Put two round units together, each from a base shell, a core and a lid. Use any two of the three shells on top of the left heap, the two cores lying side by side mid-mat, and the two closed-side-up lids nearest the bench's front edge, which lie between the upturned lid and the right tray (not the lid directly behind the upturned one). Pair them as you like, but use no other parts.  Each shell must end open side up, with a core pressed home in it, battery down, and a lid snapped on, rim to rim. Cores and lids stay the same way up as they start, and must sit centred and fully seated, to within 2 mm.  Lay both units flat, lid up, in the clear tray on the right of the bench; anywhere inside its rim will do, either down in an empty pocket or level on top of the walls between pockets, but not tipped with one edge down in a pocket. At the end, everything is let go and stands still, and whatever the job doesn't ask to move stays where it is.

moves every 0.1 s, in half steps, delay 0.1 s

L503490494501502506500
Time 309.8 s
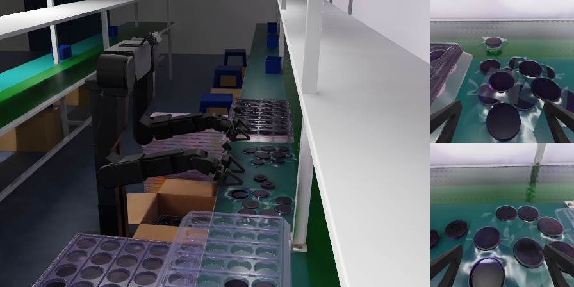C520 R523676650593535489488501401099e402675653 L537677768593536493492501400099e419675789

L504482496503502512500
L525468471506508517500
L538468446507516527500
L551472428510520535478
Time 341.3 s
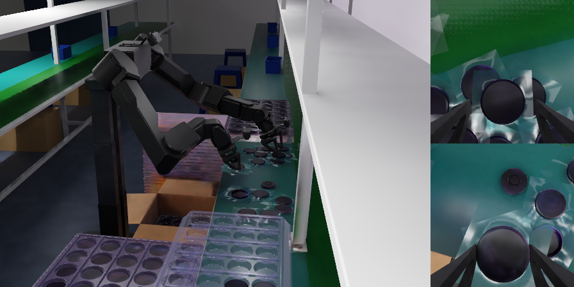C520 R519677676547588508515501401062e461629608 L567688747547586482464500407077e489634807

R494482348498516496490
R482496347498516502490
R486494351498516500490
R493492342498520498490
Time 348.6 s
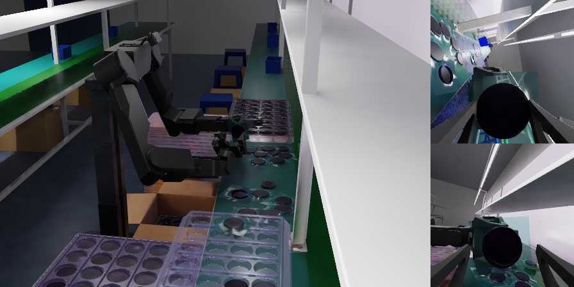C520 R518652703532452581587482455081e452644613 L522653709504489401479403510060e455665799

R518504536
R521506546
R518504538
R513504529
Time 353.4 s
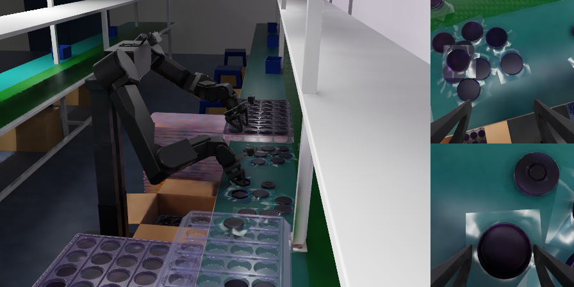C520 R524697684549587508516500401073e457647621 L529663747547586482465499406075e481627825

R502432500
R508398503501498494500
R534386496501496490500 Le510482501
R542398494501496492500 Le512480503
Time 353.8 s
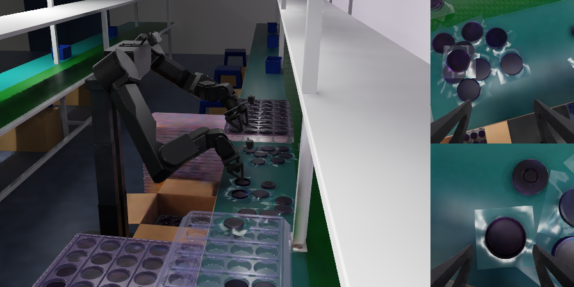C520 R523687684547588507515501401073e460643619 L529663747548586482465500406075e481626825

R576434478499498494471 L498498502
R607458468501500494471 L499502508
R622486453497508494484 L499502506
R612500460498506496500 L500502504
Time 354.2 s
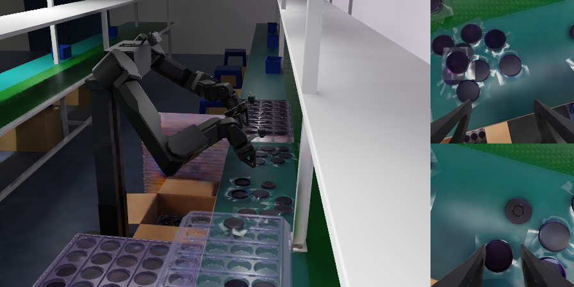C520 R537677681548587510518501402042e466636618 L529662747548586482464500407075e483624825

R570534478
R544558481498506498500 L496504500e508484501
R517558488 Le508484503
R498556496501502506500 L502494502
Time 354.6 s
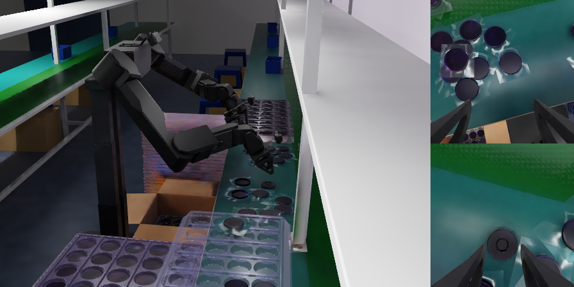C520 R550684677551586508517499401043e470635622 L529663747547587482464499407075e483624825

R496530500
R500508500
R502498504
R503496506
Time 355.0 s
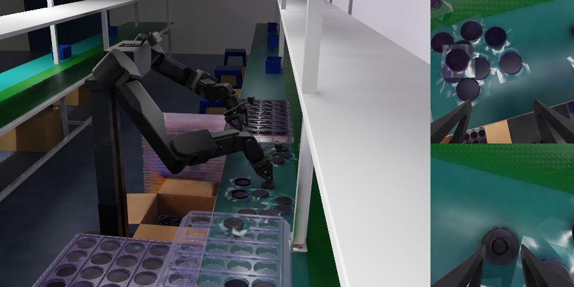C520 R550689676549587507516500401043e470637623 L529663747547586482464500407075e483623825

R502496504
R502496504
R502496504
R502496502
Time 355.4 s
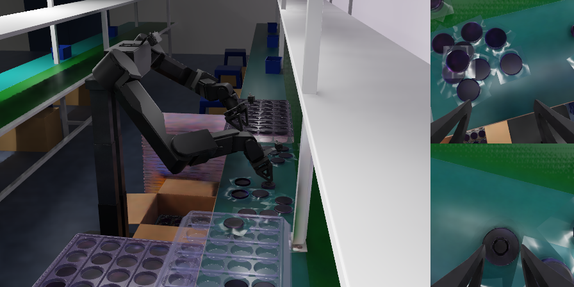C520 R550689677549587508516500401043e470637623 L529662747547586482464500407075e483622825

hold
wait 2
R500512502
R503522506
R498530504
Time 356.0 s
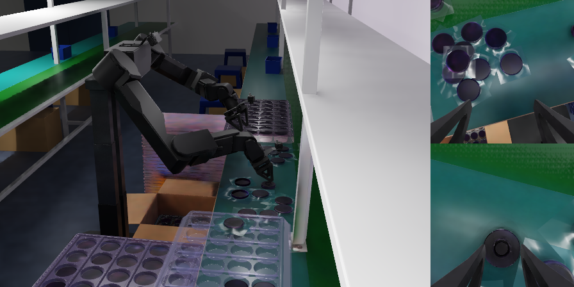C520 R551690677550586508516500401043e470637624 L529662747547586482464500407075e483622825

R494534501
R490530497
R490520497
R494508501
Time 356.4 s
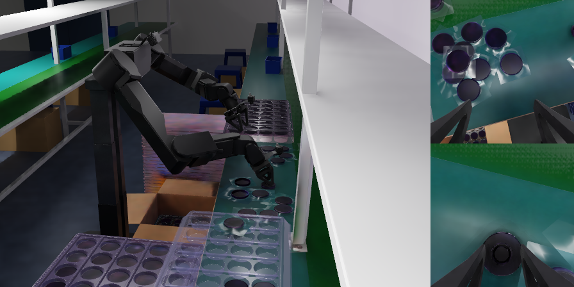C520 R551693677550586508516500401043e470639625 L529662747547586482464500407075e483622825

R494506503
R494506503
R496506502
R494506503
R496506500
R498504500
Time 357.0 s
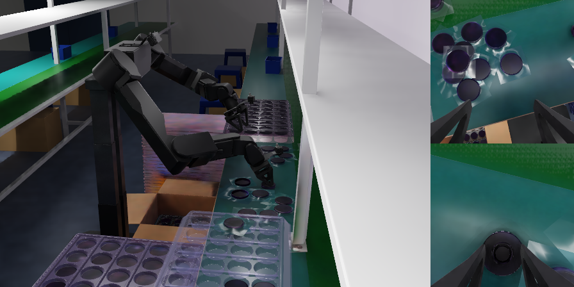C520 R550694678550586508516500401043e469639625 L529662747547586482464500407075e483622825

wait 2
R500504500
R500508500
R500506500
R498506500
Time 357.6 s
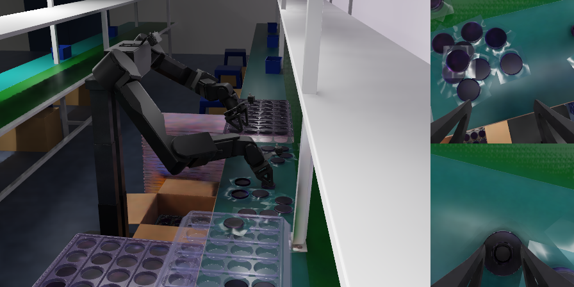C520 R551694678550586508516500401043e469639625 L529662747547586482464500407075e483622825

R498506498500502500468
R498506498500502500468
R496508502500500502481
R496506500500500502488
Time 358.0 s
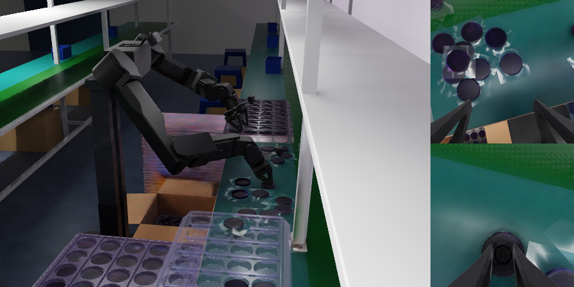C520 R551694677550586508515500401024e469639625 L529662747547586482464500407075e483622825

R496506500500500502488
R496506500500500502488
R496490500
R496472500
R498432500
R506394499499498494490
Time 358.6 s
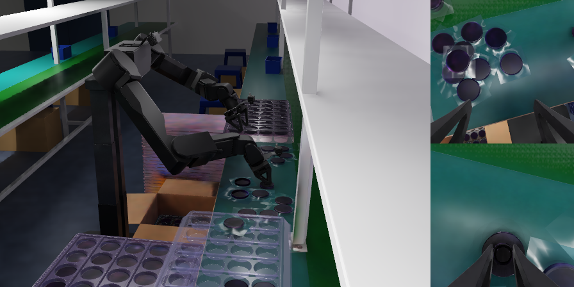C520 R548693678546588508515501401024e469638625 L529662747547586482464500407075e483622825

R494382499499498488490
R474390497499498488490
R416436509501496492490
R383464515501496492490
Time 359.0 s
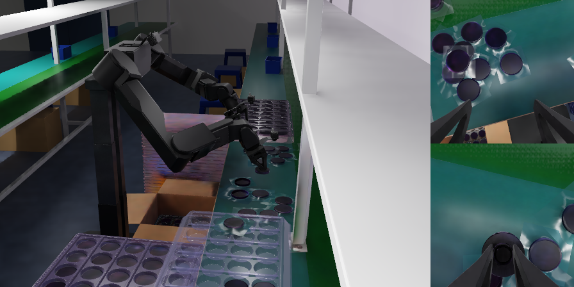C520 R543677678548588507513500401024e469635620 L529662747547586482464500407075e483622825

R369490520502494498490
R384498523502492500490
R440508519502494496490
R479528512
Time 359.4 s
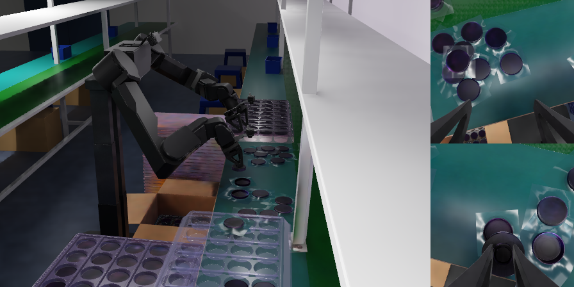C520 R521677682548587508515500401024e461638615 L529662747547586482464500407075e483622825

R504540504
R516540502
R516518500
R510502497
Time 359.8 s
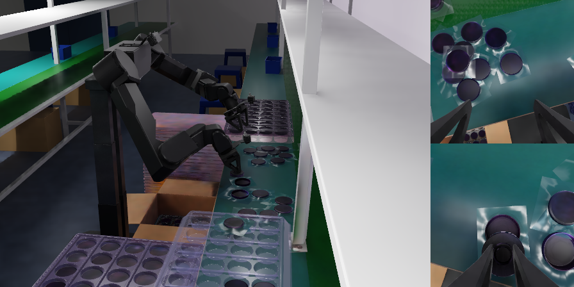C520 R521685683549587508516500401024e459641617 L529662747547586482464500407075e483622825

R506494495
R506494495
R506492495
R504492496
R504494496
R504494498
R504494498
R504494498
R502496500
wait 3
R512508501
R525518503
R532528499
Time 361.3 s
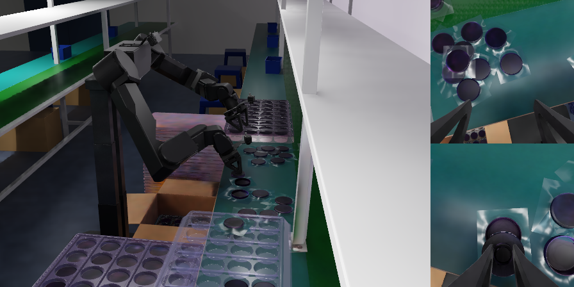C520 R522686683550586508516500401024e459642617 L529662747547586482464500407075e483622825

R532532503
R522518502
R510508497
R504500500
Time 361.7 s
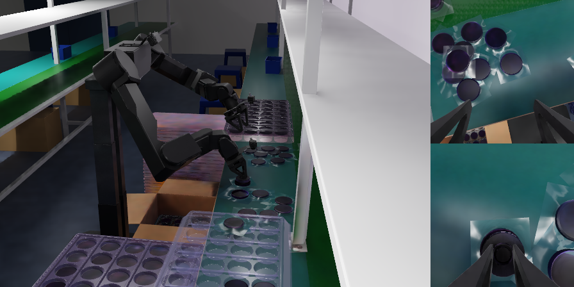C520 R527690683549587508516500401024e460643619 L529662747547586482464500407075e483622825

R504500502
R504500502
R504500502
R504498502
R504498500
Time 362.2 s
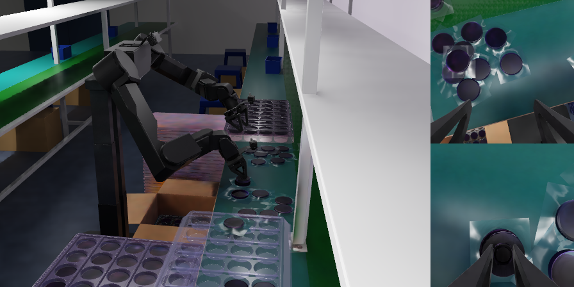C520 R527690683549587507515500401024e461643620 L529662747547586482464500407075e483622825

hold
hold
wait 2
R494508503
R490516503
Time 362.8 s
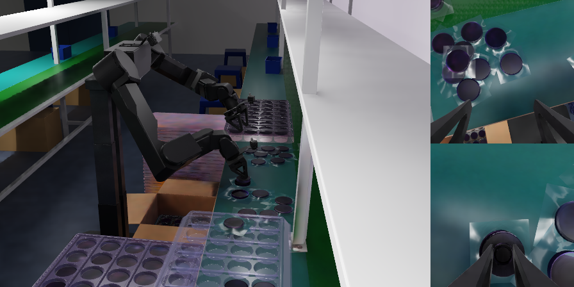C520 R527690683549587507515500401024e461643620 L529662747547586482464500407075e483622825

R480526504
R472534503
R468540501
R474540497
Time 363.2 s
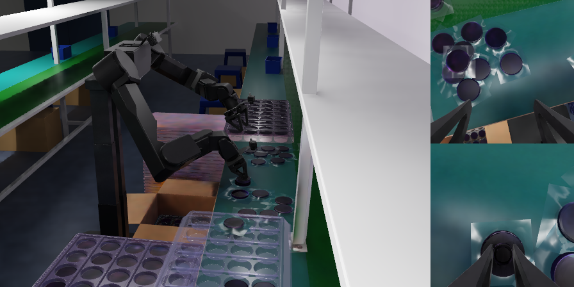C520 R527691684551586508515500401024e460644620 L529662747547586482464500407075e483622825

R477538492
R470544487499500506490
R466544484499502506490
R460548484497500508490
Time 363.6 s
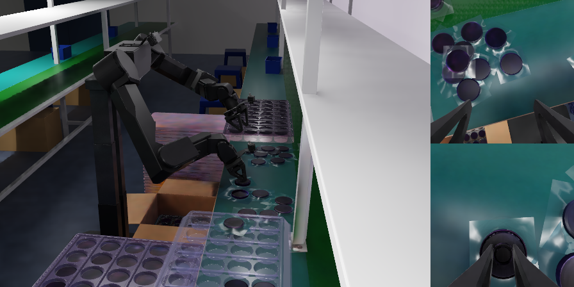C520 R526693684553584509515501401024e458645620 L529662747547586482464500407075e483622825

R460548484497500510490
R462548484495500511490
R462548484495502511490
R462548484495502513490
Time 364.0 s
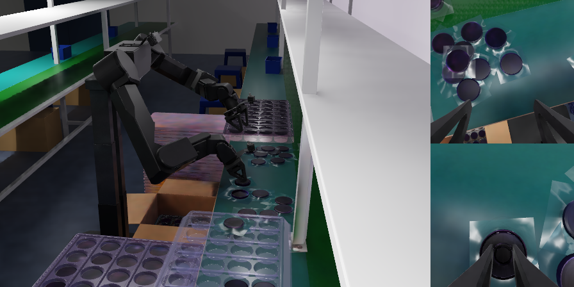C520 R527693684554583510516501401024e457646620 L529662747547586482464500407075e483622825

R462548486495500513490
R462546486495500513490
R462546486495502513490
R462548484495502513490
R475530491495500513515
R488514497495500513515
R490514497495500509511
R491516495
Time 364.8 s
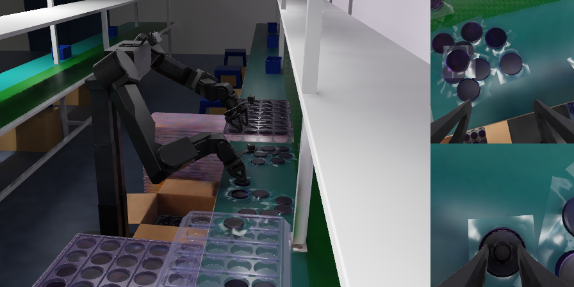C520 R526693684551586509515501401036e458645620 L529662747547586482464500407075e483622825

R490500497
R490484497
R492448499
R494414501
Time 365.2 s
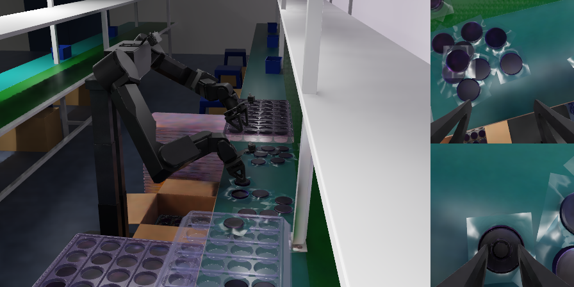C520 R525692683548588507514500401037e459644619 L529662747547586482464500407075e483622825

R501410472501510494500
R500432444500522496500
R493470412498534500537
R499484394498542496537
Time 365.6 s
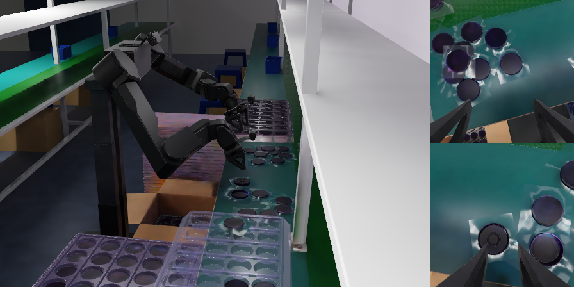C520 R525678677548588501502501400044e462638616 L529662747547586482464500407075e483622825

R500494385498548498523
R494502388500552500500
R492510388498552502500
R489516382496552504500e483486476
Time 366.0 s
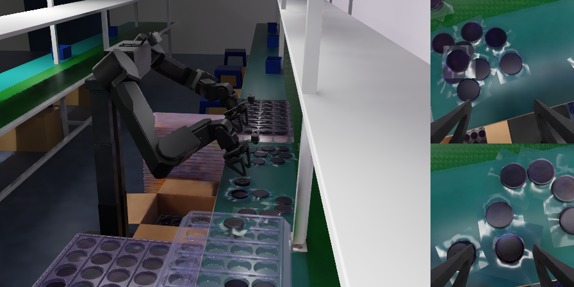C520 R527674656548586485467502406073e459635611 L529662747547586482464500407075e483622825

R491516376496552504500
R495510376496550504500
R496512384496542502500
R496518392498534502500
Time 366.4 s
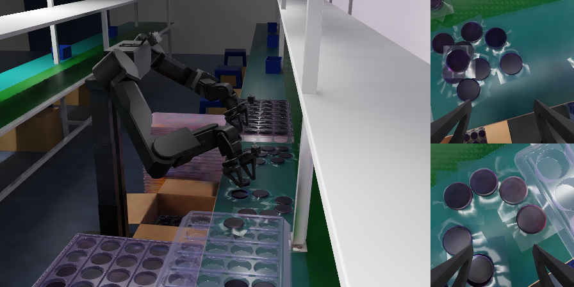C520 R526676635539587469437501423073e456634607 L529662747547586482464500407075e483622825

R492548424498520502500
R481586452496508504500
R472592481501504510500
R478572502505502508500
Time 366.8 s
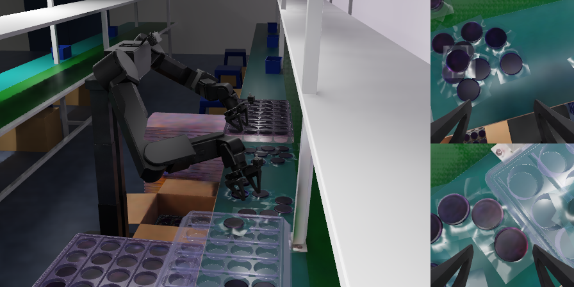C520 R527683621537586464429501430073e450638607 L529662747547586482464500407075e483622825

R492534499e484528516
R489516495e489516509
R486516498
R486516498
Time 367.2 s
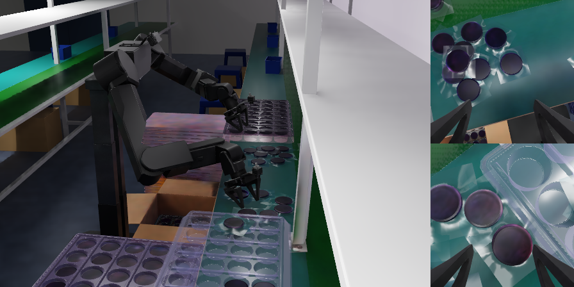C520 R527688621536586465428502430073e447643610 L529662747547586482464500407075e483622825

R488514499
R486514500
R490512499
R494506501
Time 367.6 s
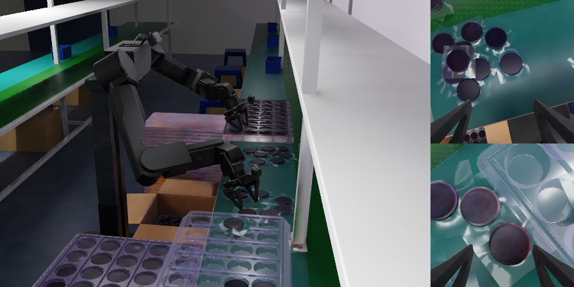C520 R526689621535587465428501430073e446644610 L529662747547586482464500407075e483622825

hold
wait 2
R499514490
R500528480
R494540483
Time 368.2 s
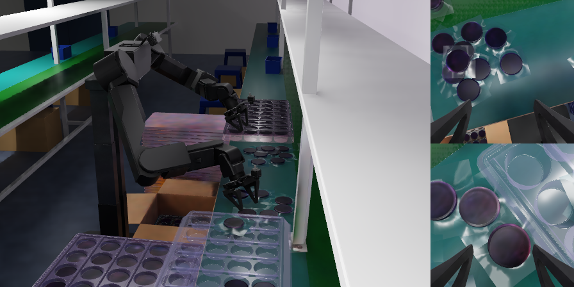C520 R526691620536586464429501429073e445645610 L529662747547586482464500407075e483622825

R493540491
R498524500
R498510498
hold
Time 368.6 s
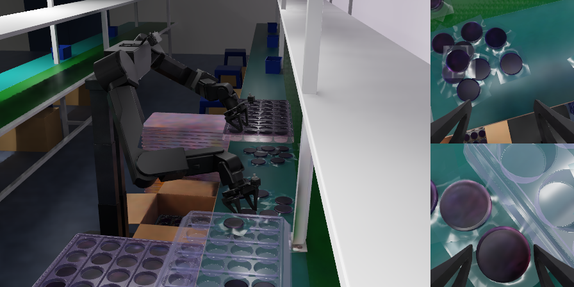C520 R525697619535587464429500430073e443648612 L529662747547586482464500407075e483622825

hold
hold
R502498498500502500477
R500500498500502500477
R502498500500500500489
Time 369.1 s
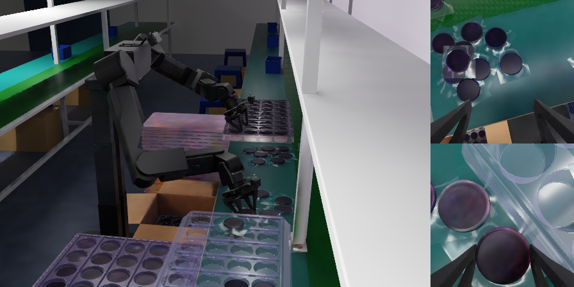C520 R525697618535587464428500430062e443648612 L529662747547586482464500407075e483622825

R502498502500500500489
R502498502500500500489
R500484502
R500468500
R504428500
R509392493495496494490
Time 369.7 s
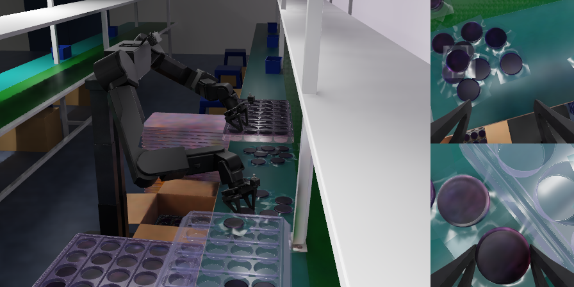C520 R523695620531589466427499432062e444646610 L529662747547586482464500407075e483622825

R517382506495482490490
R509400529495470492490
R491442569496460496490
R488466596498452496490
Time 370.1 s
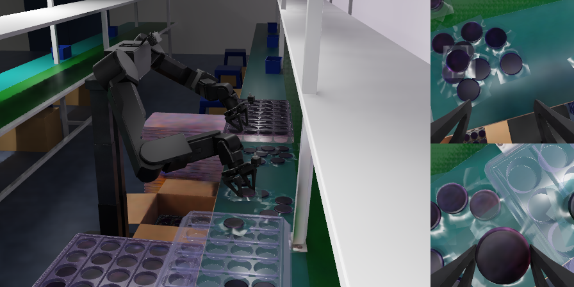C520 R524678623536588469436500423062e448636603 L529662747547586482464500407075e483622825

R484484612500446496490
R482488611500446496490
R476494611500446500490
R472502612500446500490
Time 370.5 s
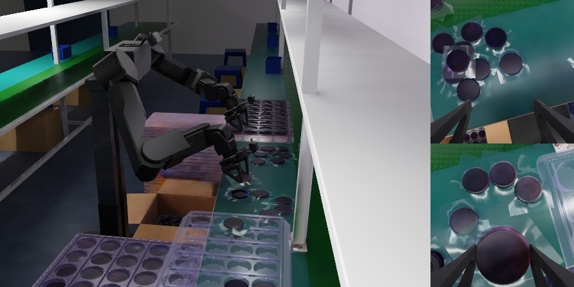C520 R523674643547587483467500406062e449635603 L529662747547586482464500407075e483622825

R472500618502446500490
R469502620502448502490e528498515
R472504618502458502490e539500526
R485492608500464496490
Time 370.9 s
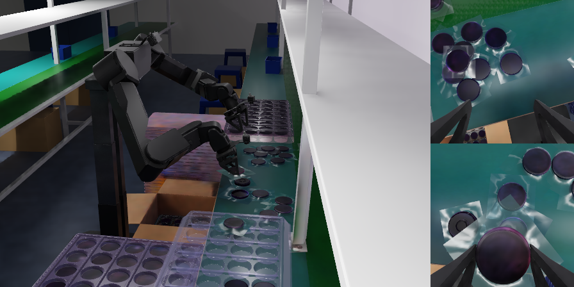C520 R517677665548588501502500400062e452636606 L529662747547586482464500407075e483622825

R507510588502478496490
R519540562502492498490
R525550527
R515550506
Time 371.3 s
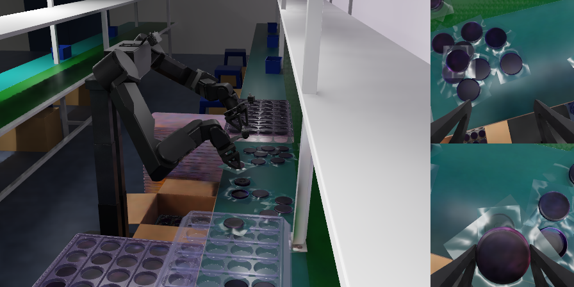C520 R520679682551586509515501401062e458640614 L529662747547586482464500407075e483622825

R502534496496502504490
R496518496
R496506502
R494504503
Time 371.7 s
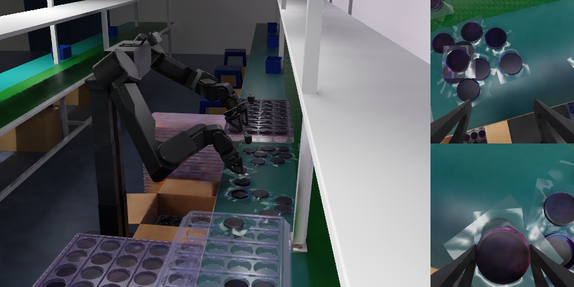C520 R522684682550586507514500401062e459642616 L529662747547586482464500407075e483622825

R494504501
R494504503
R496504502
R496502502
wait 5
R508512503
R519524506
R523532506
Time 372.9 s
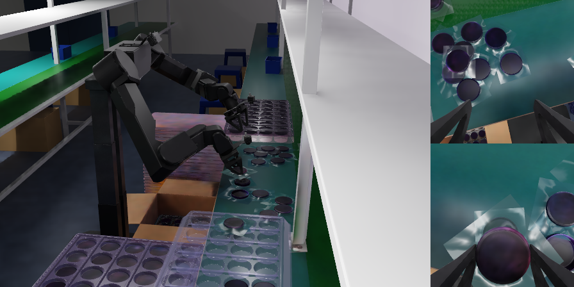C520 R522685683550586507515500401062e459642617 L529662747547586482464500407075e483622825

R524534501
R516520496
R507508493
R505500493
